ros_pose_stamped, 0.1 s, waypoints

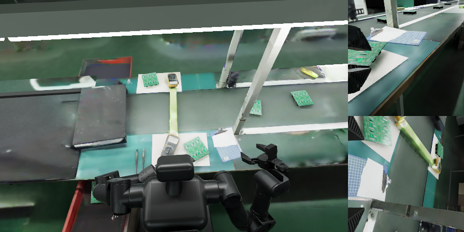R 267 -439 231, 75 34 -56, 39 -92 -3, 108. L 271 -127 55, 44 -75 -50, -25 43 -87, 32. Camera -199 1 1319, 55 -2 -83, -6 -100 -1
right_pose: {position: {x: 0.2668, y: -0.4391, z: 0.2305}, orientation: {x: -0.868, y: -0.170, z: -0.454, w: 0.109}}
right_gripper: {position: 0.1078}
left_pose: {position: {x: 0.2708, y: -0.1269, z: 0.0550}, orientation: {x: -0.225, y: 0.836, z: -0.483, w: 0.132}}
left_gripper: {position: 0.0316}

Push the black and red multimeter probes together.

left_pose: {position: {x: 0.2716, y: -0.1259, z: 0.0689}, orientation: {x: -0.227, y: 0.835, z: -0.484, w: 0.130}}
left_gripper: {position: 0.0323}
